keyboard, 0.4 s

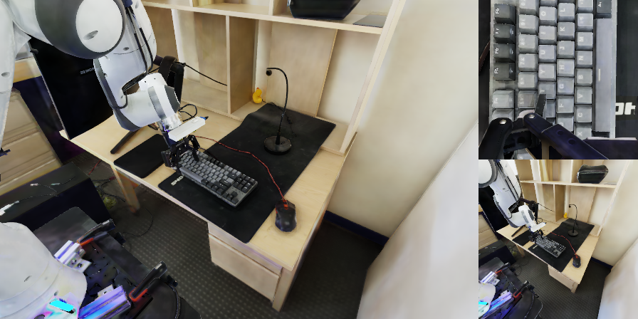R -188 594 675, 28 94 -20, -61 2 -79, 88. Camera 631, 0 63 77, 100 -1 0

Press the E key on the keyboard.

> a8 f8 w5 x1
